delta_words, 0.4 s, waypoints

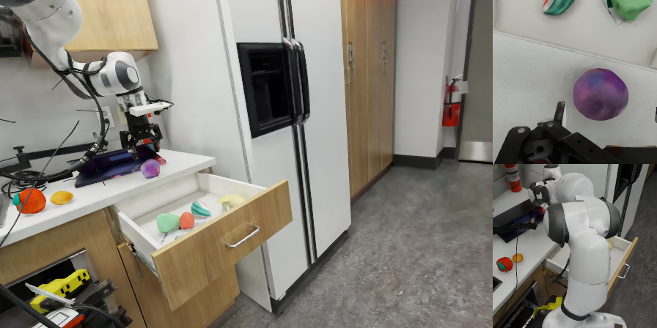R -395 173 856, 0 100 -1, -54 -1 -84, 88. Camera 458, -5 29 96, 99 15 0

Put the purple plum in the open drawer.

R left 2 down 65 away 3 tipaway 1 close 1
